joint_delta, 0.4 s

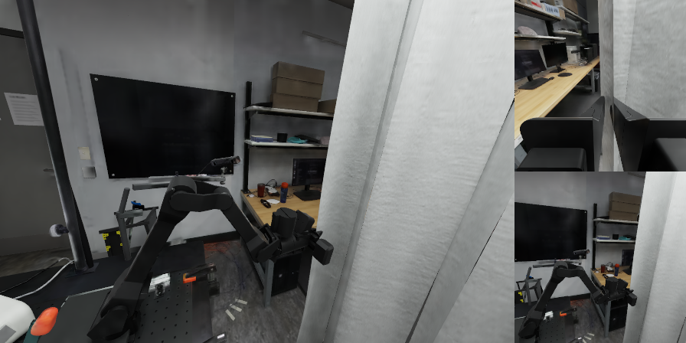R joints -1 119 61 52 -10 0, 565 25 162, 98 17 -9, 17 -99 -2, 5. Camera 170 -345 504, 36 89 -27, 93 -36 7

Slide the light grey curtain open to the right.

R468496500495485499497
